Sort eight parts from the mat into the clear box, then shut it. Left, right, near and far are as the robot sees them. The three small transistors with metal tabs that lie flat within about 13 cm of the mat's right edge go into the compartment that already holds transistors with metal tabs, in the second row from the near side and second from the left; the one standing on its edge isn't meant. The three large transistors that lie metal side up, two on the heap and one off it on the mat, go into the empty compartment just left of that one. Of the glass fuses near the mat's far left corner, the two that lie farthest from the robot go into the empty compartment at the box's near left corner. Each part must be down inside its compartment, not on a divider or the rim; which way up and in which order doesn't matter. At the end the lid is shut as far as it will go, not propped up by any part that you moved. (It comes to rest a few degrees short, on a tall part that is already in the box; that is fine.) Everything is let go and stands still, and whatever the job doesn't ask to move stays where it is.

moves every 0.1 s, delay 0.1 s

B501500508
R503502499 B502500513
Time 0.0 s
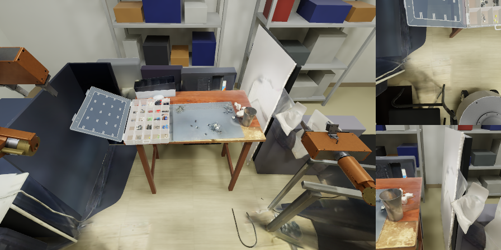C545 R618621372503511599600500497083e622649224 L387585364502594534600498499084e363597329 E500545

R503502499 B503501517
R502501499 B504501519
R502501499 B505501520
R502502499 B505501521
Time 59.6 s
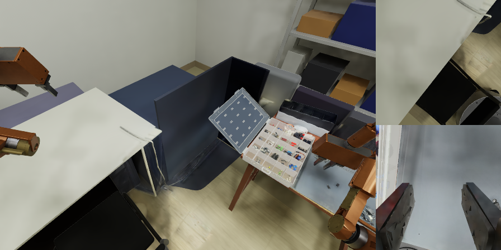C546 R646669346492599509585511448029e614642280 L389584362503594534600498497084e366596328 E500545

R561510423494544498500e508510469
R551508427495539497500e506509472
R539506436495532497500e505506477
R527503451496523498500e505504484
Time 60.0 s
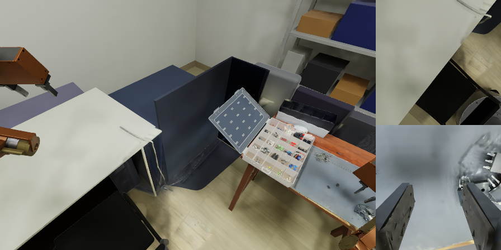C546 R670673316499600504538504408029e616646269 L389584362503594534600498497084e366596328 E500545

R515501471497513499500e504502491
R506500489499505500500e502501497
R501500497
hold
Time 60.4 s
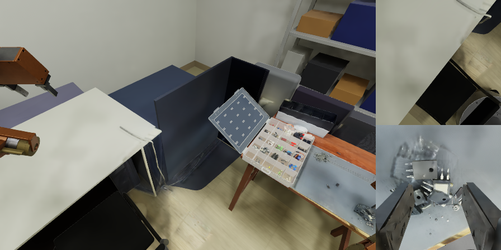C546 R676673305500600500522500403029e617647265 L389584362503594534600498497084e366596328 E500545

hold
hold
R498505495499503500500
R496508491499505500500
R495507490500505500500
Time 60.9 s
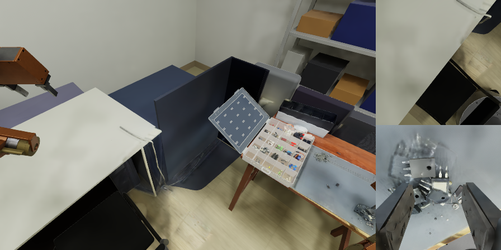C546 R675674304500600500520500402029e616647264 L389584362503594534600498497084e366596328 E500545

R496506492500504500500
R498505494500503500500
R499505497
R500506499
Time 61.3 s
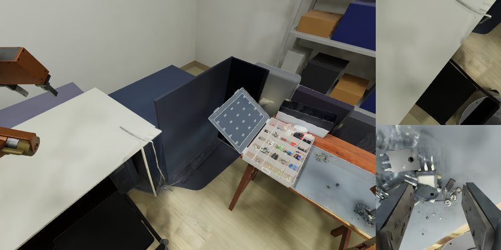C546 R673676301500600500514501401029e613648262 L389584362503594534600498497084e366596328 E500545

R500506500e502502491
R500505499e503502491
R500505499
R500504500
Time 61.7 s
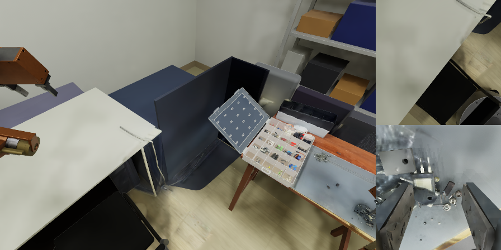C546 R673678301500600501514501401029e613648260 L389584362503594534600498497084e366596328 E500545

R500502499
hold
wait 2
R501505496499498499500
R502508493499496499500
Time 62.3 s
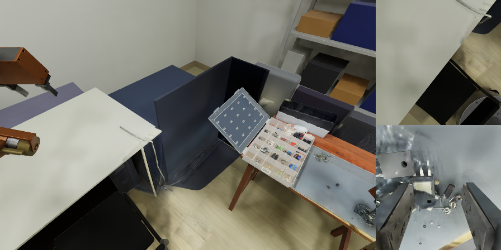C546 R674679300500600501514501401029e613648259 L389584362503594534600498497084e366596328 E500545

R502507494
R501505496
R500504498
R500503498
